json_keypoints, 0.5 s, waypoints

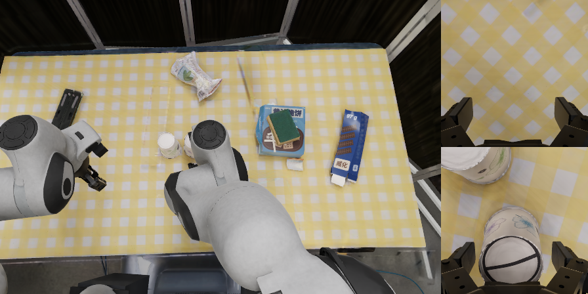R 423 -57 67, 1 -1 -100, 32 -95 1, 73. L 368 264 174, 0 0 -100, -66 -76 0, 76. Camera 209 -91 1012, 29 2 -96, 6 -100 0
{"right": {"points": [421.5, -56.4, 187.4, 407.4, -13.0, 67.0, 437.7, -101.3, 67.8]}, "left": {"points": [367.7, 264.1, 293.9, 336.1, 227.4, 174.0, 399.2, 300.1, 173.8]}}

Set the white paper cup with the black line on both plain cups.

{"right": {"points": [423.2, -55.2, 181.4, 410.7, -19.0, 61.4, 435.6, -91.4, 61.4]}, "left": {"points": [367.9, 264.1, 293.9, 336.0, 227.4, 174.1, 399.3, 300.1, 173.7]}}
